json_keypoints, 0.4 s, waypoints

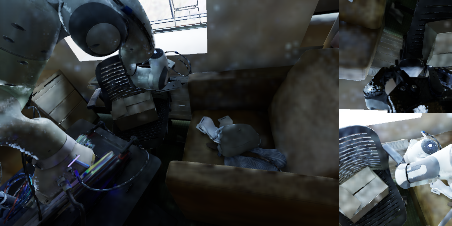R 627 -16 214, 35 27 -90, -60 80 1, 55. Camera 24 -560 797, 51 50 -70, 52 -83 -21
{"arm": {"points": [585.1, -48.3, 321.7, 649.2, -46.1, 213.6, 604.1, 13.8, 214.0]}}

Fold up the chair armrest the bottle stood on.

{"arm": {"points": [591.2, -43.8, 384.9, 647.7, -22.1, 279.8, 626.5, 5.9, 280.1]}}
